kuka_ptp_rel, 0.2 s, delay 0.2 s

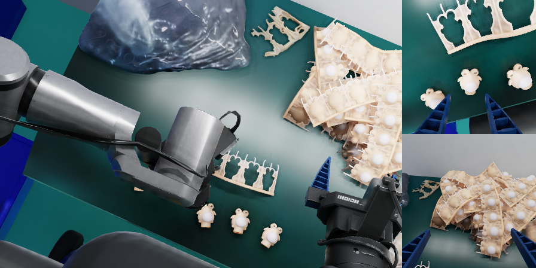R joints 16 -50 29 -133 20 43 -32, 345 -215 188, 82 13 -56, 15 -99 -1, 101. L joints -56 28 -80 -101 -127 -82 -154, 214 53 65, -6 6 -100, -38 -92 -3, 42. Camera 169 -17 1073, 15 7 -99, 41 -91 0

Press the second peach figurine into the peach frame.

L: PTP_REL {A1 1.04, A2 -0.54, A3 -0.11, A4 2.67, A5 -0.73, A6 2.17, A7 1.46}
L: GRIP(40.3)
